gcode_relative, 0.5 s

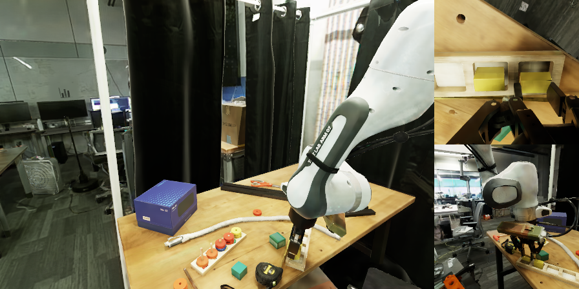R 379 -54 32, 15 5 -99, -30 95 0, 31. Camera 137 472 527, 70 -66 -27, -70 -72 -5

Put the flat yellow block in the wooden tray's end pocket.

G91 G1 X-2.2 Y0.7 Z-2.2 A0.4 B-1.2 C-0.4 S0.0
